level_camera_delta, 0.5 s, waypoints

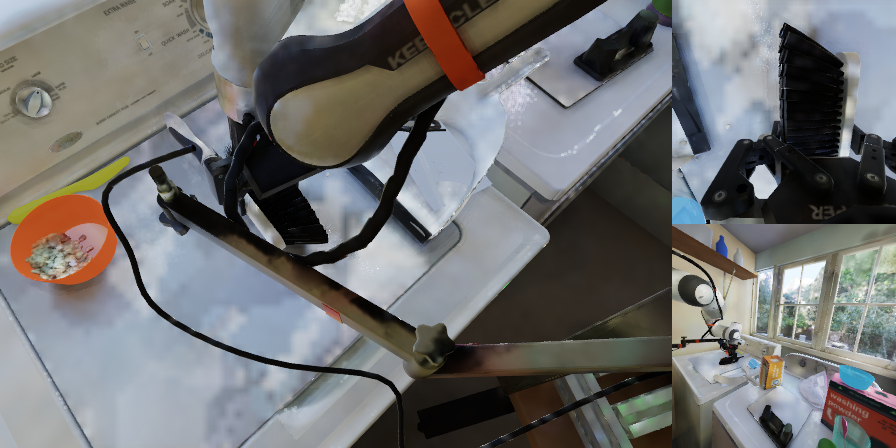R -91 501 298, -10 99 -10, -83 -14 -55, 72. Camera 533, 0 89 46, 100 0 0

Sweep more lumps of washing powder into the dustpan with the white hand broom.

R494505503502501499460
